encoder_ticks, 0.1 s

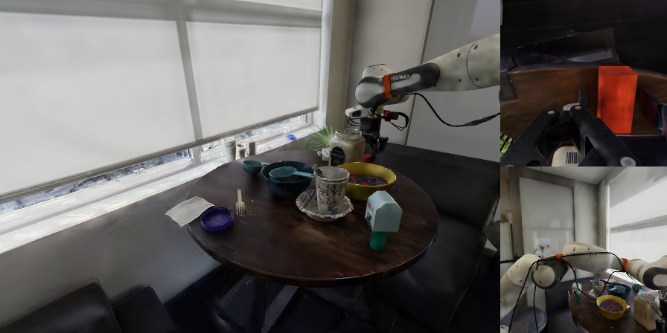R joints -26 42 -2 -65 1 106 -110, 665 -344 20, -1 0 -100, -99 11 1, 55. Camera 307 623 401, 68 -62 -39, -69 -72 -6
1757,2524,2020,1313,2061,3251,793,55

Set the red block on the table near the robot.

1757,2509,2020,1283,2061,3272,792,56
